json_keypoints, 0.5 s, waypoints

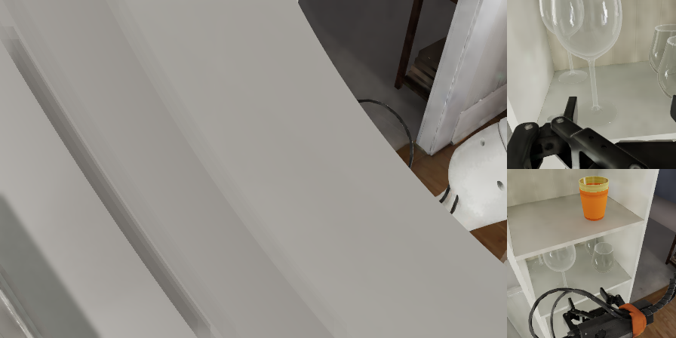R 533 220 101, 95 -27 -15, -28 -96 -9, 88. Camera 76 670 931, 39 -50 -77, -78 -62 0
{"arm": {"points": [419.0, 252.4, 118.7, 548.5, 271.7, 105.9, 518.1, 168.9, 96.3]}}

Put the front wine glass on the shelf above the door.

{"arm": {"points": [423.1, 264.0, 114.6, 550.6, 291.8, 98.3, 528.1, 186.5, 98.2]}}
